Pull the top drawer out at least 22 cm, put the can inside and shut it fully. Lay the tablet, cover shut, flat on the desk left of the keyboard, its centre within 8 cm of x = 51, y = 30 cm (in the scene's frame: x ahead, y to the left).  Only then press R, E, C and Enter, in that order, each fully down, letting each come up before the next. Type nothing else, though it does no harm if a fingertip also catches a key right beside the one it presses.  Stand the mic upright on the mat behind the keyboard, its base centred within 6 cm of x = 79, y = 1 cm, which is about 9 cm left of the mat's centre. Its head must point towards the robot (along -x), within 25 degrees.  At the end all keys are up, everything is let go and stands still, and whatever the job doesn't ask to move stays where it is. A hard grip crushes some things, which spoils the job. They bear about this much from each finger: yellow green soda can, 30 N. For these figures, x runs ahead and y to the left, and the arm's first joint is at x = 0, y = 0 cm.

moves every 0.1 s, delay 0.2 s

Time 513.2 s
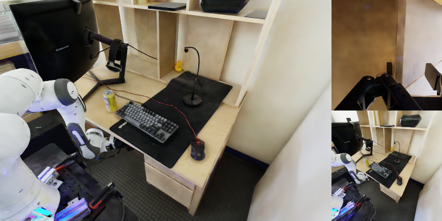C539 R468697419599489511511499401053e387589379

R506495495
R506495495
R506495495
R506495495
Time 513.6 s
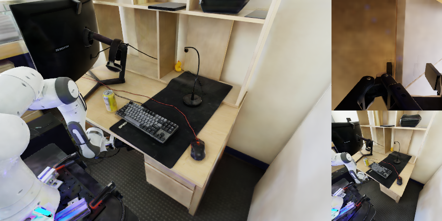C539 R468697418599491511511500401053e388588380

R506495495
R505495492
R503495489
R501495486500503498500
R500495483500505498500
R497495480500506498500
R495495477500507498500
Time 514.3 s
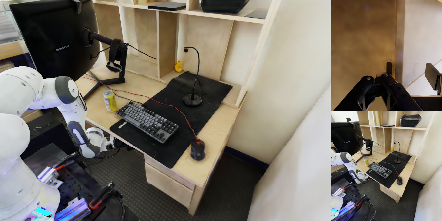C539 R468697418599491511511500401053e388587380

R493496474500508498500
R492496472499509497500
R490497470499510497500e503501500
R490498469499510497500e503502500
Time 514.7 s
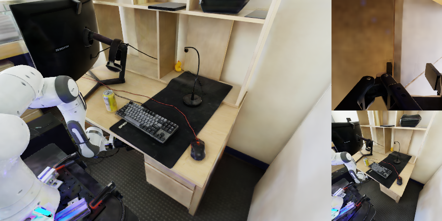C539 R467696418599492510510501400053e388586380

R490499471499510498500
R491499473499509498500
R493499475499508498500
R493499475499508498500
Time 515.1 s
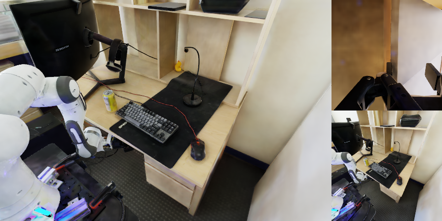C539 R465696414599491505505501400053e389586381

R492499474499509498500
R493499475499508498500
R494499477499508497500
R496499479498506497500
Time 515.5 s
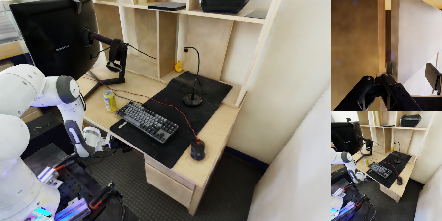C539 R464696412600492502502501400053e389585381

R497499481499506497500
R498499481499506497500
R498499482499506497500
R498499482499506497500
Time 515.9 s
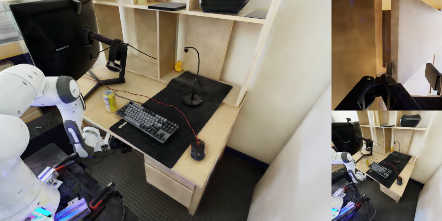C539 R463696411600492501501501400053e389585381

R498499482499506497500
R498499482499506497500
R498499482499506497500
R498499482499506497500
R498499482499506497500
R498499482499506497500
R498499482499506497500
R503499492499503497500
R508499502499500497500
R510499500499500497500
R511500497
R503503492
R496504487498502499500
R490505481499504499500
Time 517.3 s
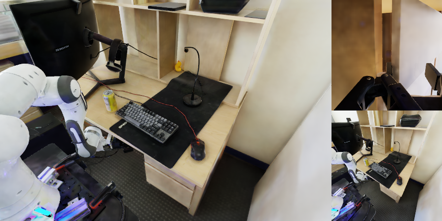C539 R466694411600490501501501400053e390585381

R485505476499507499500
R476504464499513499500
R468504454499519499500
R471504458498517499500
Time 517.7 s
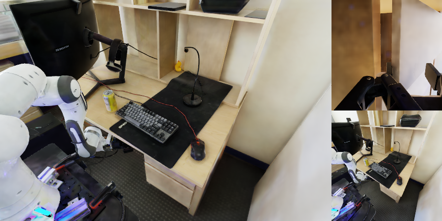C539 R465694410600490499499501400053e390585381

R469504457498519499500
R467505457498521499500
R473505465498518499500
R471505464498520499490
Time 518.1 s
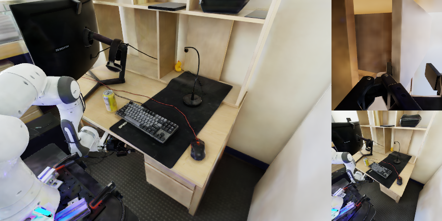C539 R459694400598491485485501401053e390585381

R468505463497522499490
R464505458497524498485
R462505453496524498493
R462506453496523498487
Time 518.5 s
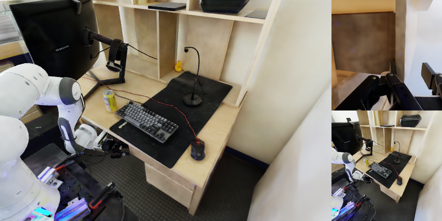C539 R452694392595492468469502405042e391585381

R462507452496522498493
R462508453496521498494
R465508455497518498500
R468509460497515498500e492515495
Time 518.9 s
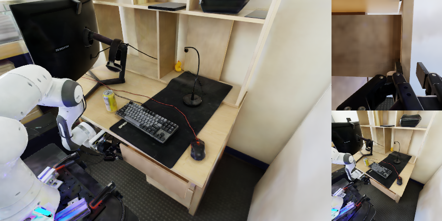C539 R444693381586492450450501413028e392586381

R474509469498511499500e489514495
R476509473498509499500
R479509477498507499500
R479509478498506499500
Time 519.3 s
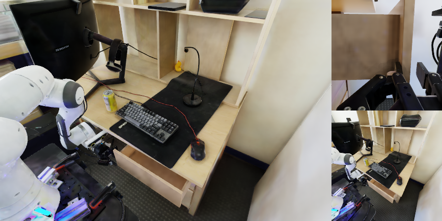C539 R438693373579491439439500421028e393587381

R480508478498506499500
R480508479498506499500
R480508479498505499500e486512496
R481508479498505499500e485511496
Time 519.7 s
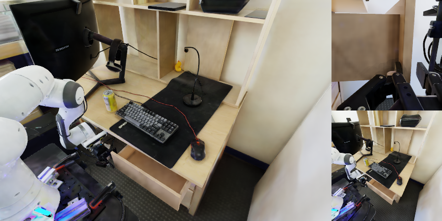C539 R436693370576491436436500424028e393587381

R481508480498505499500
R483508484499503499500
R486509487
R488509490
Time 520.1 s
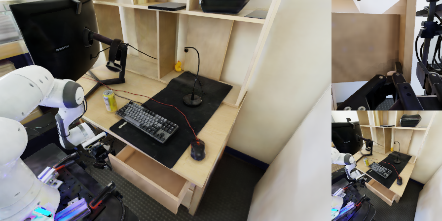C539 R434693366573491432432500427028e393587381

R488509491
R489509491
R489509491
R490509492
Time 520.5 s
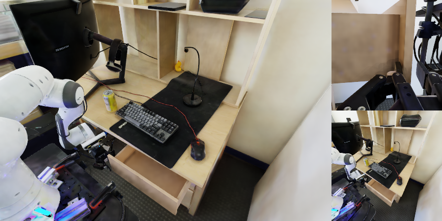C539 R433693366573491432432500427028e393587381

R491509495
R494508498
R497507501
R499505503
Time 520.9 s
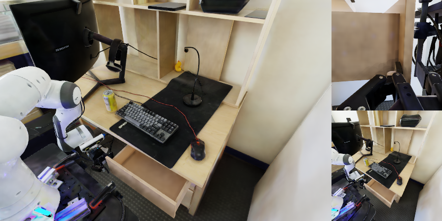C539 R431694363573489432432500427028e390588380

R501503504
R502500503
R503498503
R503497502
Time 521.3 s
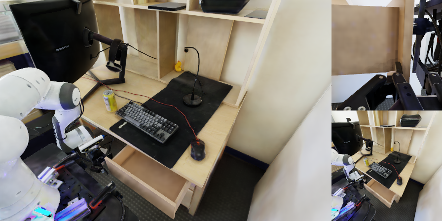C539 R430696363572490432431500427028e389589380

R503497502
R503497501
R503497501
R502497501
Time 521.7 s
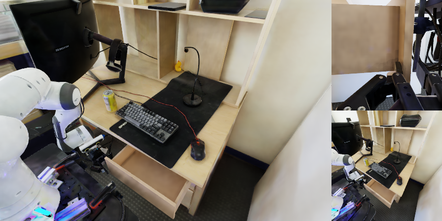C539 R430696363572491431431500428028e389589380

R501497502
R501497502
R501497502
R495506513502497502500
R490515524506496505500
R489517524506496506500
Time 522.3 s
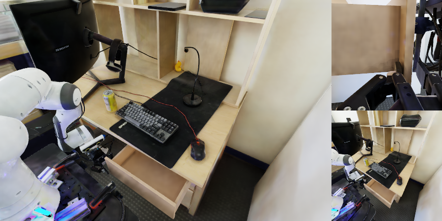C539 R431696363572491431431501428028e390589380

R479520524509495509500
R471521522510494511500
R462520521511493513500
R456517520512493513500e478474505
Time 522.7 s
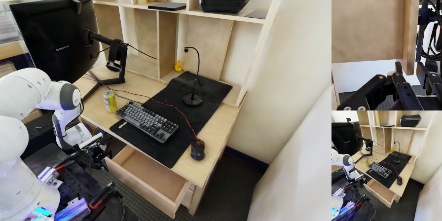C539 R427700369574499433433501426028e389589380

R467510513510494510500e480476504
R467507511510494509500
R465507508511496510500
R462507509512496512500
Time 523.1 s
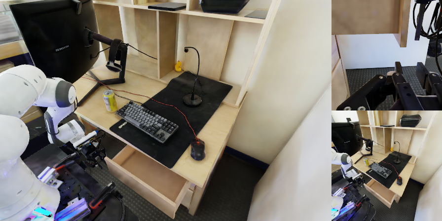C539 R416706376577514438437500422028e385585380

R462505510513495512500
R467499511514493512500
R473495512515491511500
R482488510515490510500
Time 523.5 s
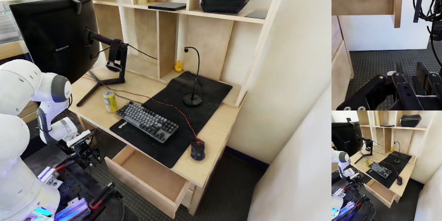C539 R405709380577529443440500420028e382579381

R488483509514489510500
R498475507514488509500
R505470506514488508500e500432498
R513462503515488507500e503425494
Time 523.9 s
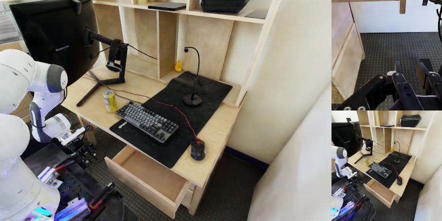C539 R399708385578544456449505414028e381568382

R520455501515489507500
R524447497517492506500
R525441493518495506500
R524435488520501506500
